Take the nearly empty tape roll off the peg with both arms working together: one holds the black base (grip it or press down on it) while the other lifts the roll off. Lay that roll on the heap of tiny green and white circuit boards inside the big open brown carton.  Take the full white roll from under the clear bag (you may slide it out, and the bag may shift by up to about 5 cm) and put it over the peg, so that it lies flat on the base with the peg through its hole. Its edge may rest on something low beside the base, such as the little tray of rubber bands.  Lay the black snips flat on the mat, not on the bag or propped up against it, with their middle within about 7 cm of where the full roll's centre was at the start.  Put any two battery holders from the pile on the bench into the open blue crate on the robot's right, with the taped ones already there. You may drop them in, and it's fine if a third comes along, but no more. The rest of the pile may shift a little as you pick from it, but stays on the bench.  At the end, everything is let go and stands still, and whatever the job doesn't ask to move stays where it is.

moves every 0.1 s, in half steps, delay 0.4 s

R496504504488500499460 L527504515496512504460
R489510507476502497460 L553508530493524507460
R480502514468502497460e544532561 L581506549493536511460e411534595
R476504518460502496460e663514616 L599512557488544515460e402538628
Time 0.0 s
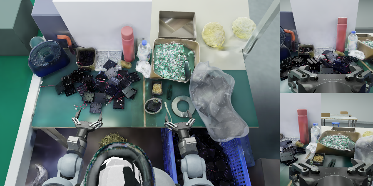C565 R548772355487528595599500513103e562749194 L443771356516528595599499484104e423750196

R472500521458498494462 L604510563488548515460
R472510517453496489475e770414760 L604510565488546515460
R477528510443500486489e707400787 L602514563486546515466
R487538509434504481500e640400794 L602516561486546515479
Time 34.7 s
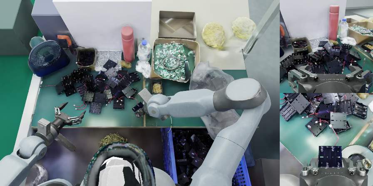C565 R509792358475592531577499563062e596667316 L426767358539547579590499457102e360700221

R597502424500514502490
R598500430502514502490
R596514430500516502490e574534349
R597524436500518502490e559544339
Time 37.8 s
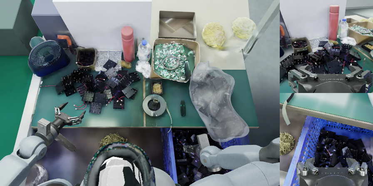C565 R574828324491591540597500523083e628685275 L426767358539547579590499457102e360700221

R419384522498504504500e501500490
R410396533496506502500
R393422545496502500500
R385442556498502500500
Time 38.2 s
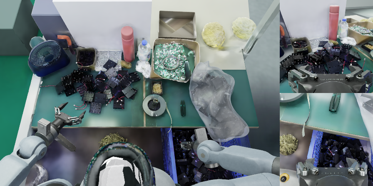C565 R566804323493593536598500518083e631679265 L426767358539547579590499457102e360700221

R385466564496502500500e429504657
R390482573498504500500e419518642
R388494573498506500500
R390496573496504498500
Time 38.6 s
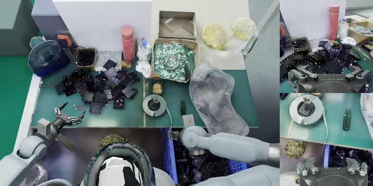C565 R546787331495595532599501512083e625678280 L426767358539547579590499457102e360700221

R389494575496504500500
R391494577496506500500e401534582
R391496575496508498500e398542570
R390498573496508500500
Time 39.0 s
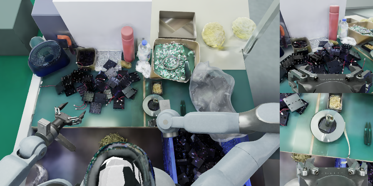C565 R522785345496596529600501509083e607680308 L426767358539547579590499457102e360700221

R389496575496506500500
R393496575496508500500
R396516571496508500500e388556530
R402538566494508499500e387574518
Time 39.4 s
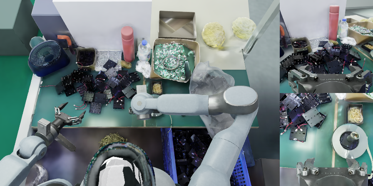C565 R499783359498597526600501505083e585685324 L426767358539547579590499457102e360700221

R435562539494508499500
R465568524496508498500
R491546509e476542495
R498516502e496526496
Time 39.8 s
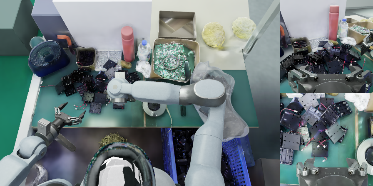C565 R477786373499598522600501501083e564692331 L426767358539547579590499457102e360700221

hold
hold
hold
hold
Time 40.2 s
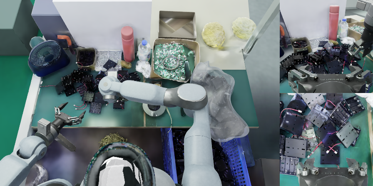C565 R472794376501598520600500498083e554700332 L426767358539547579590499457102e360700221

R502522500
R504540502
R502534498
R498524500e499528492
R496524502e499530492
R496526496
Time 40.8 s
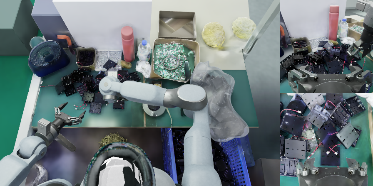C565 R473798376501598521600500498083e554702331 L426767358539547579590499457102e360700221

R494514499
R496510500
R496514500
R496516500
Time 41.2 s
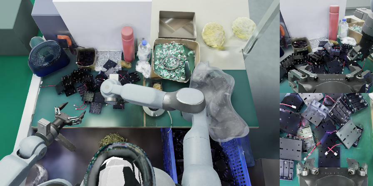C565 R474803377501598521600499498083e554707330 L426767358539547579590499457102e360700221

R496514500
R496510500
R496508498
R496504498500498502460
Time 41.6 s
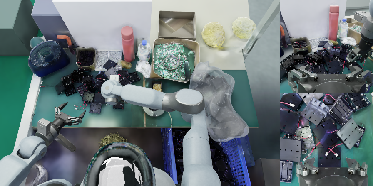C565 R473806377501598521600499498083e553708330 L426767358539547579590499457102e360700221

R496504498500498502460
R500502498500500500460
R498502498500500500460
R498502498500500500460
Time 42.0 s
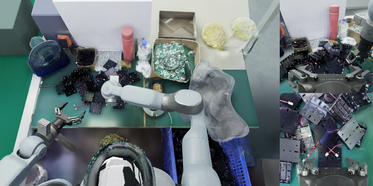C565 R473807377500598521600500498073e553709330 L426767358539547579590499457102e360700221

R498500498500500500460
R499496474
R499494450
R502464440502496500490
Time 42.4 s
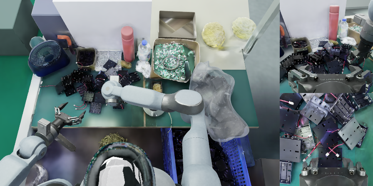C565 R473807377500598521600500498062e553709329 L426767358539547579590499457102e360700221

R506434444
R528418447504494502490
R550416443506490503490
R585452441506490503490
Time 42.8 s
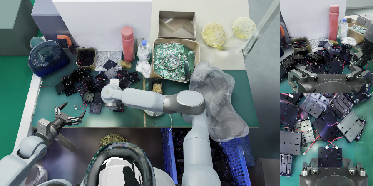C565 R474805369501598521600499498062e558708329 L426767358539547579590499457102e360700221

R595482440506492503490
R611500437504494500490
R605500437504492502490e612466448
R607500437506492503490e611462437
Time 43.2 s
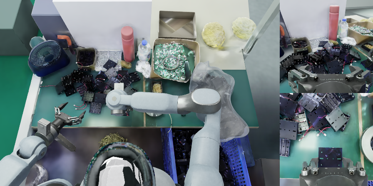C565 R485791359499597525600500502062e573702327 L426767358539547579590499457102e360700221

R609498441506492501490
R609500437504492500490
R609500439504492500490
R609500439504494502490
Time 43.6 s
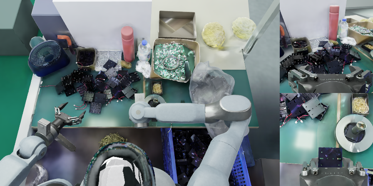C565 R509792348498596529600501506062e596697315 L426767358539547579590499457102e360700221

R607500439504494502490
R609512441504494500490
R606522445504494500490e561480342
R602548450504494500490e541484360
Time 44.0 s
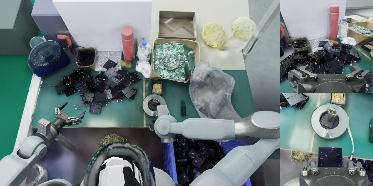C565 R532792337496594532599501511062e617691294 L426767358539547579590499457102e360700221

R597566460504494500490
R588592471502496500490
R578606486502498500490
R563618495502496498490
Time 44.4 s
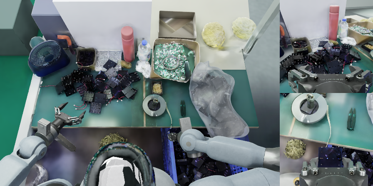C565 R554797327493593537598501517062e630687267 L426767358539547579590499457102e360700221

R554622502504494498490
R540600502
R538576502502498496490e492538519
R519540506e495526506
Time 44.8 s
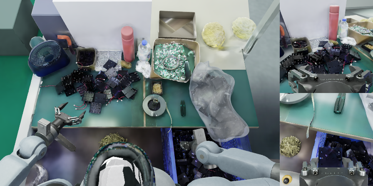C565 R568817324490591540598501521062e632687259 L426767358539547579590499457102e360700221

R510518501
R501502506500500500522
R497500506500500500522
R497500506500500500518
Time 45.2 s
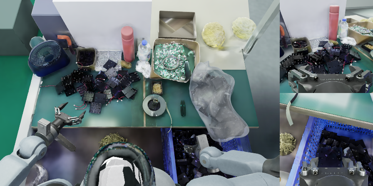C565 R574833323490591541597500524062e630693265 L426767358539547579590499457102e360700221

R499500506500500502506
R500498504
R502498504
hold
